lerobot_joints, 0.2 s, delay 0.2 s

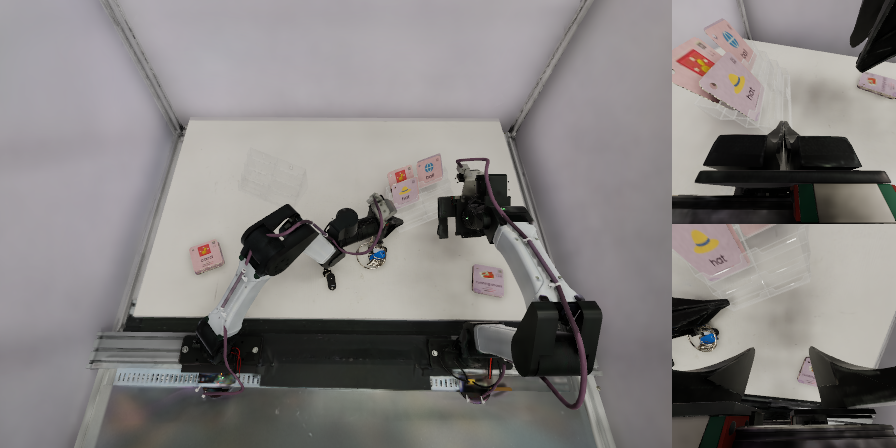R joints 1 71 51 -36 -5 -4, 293 -288 111, 55 10 -83, 12 -99 -4, 85. L joints -48 134 64 70 16 1, 354 -153 41, 42 -90 -7, -91 -42 -2, 0. Camera -179 11 941, 50 2 -87, 2 -100 -1
{"right_j1.pos": 1.1, "right_j2.pos": 71.3, "right_j3.pos": 51.4, "right_j4.pos": -36.4, "right_j5.pos": -4.9, "right_j6.pos": -3.6, "right_grip.pos": 94, "left_j1.pos": -47.8, "left_j2.pos": 134.2, "left_j3.pos": 63.6, "left_j4.pos": 70.1, "left_j5.pos": 16.3, "left_j6.pos": 0.7, "left_grip.pos": 0}

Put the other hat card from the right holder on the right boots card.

{"right_j1.pos": 14.7, "right_j2.pos": 81.8, "right_j3.pos": 51.7, "right_j4.pos": -1.1, "right_j5.pos": -5.4, "right_j6.pos": -3.2, "right_grip.pos": 94, "left_j1.pos": -47.7, "left_j2.pos": 134.7, "left_j3.pos": 63.5, "left_j4.pos": 67.3, "left_j5.pos": 16.3, "left_j6.pos": 0.4, "left_grip.pos": 0}
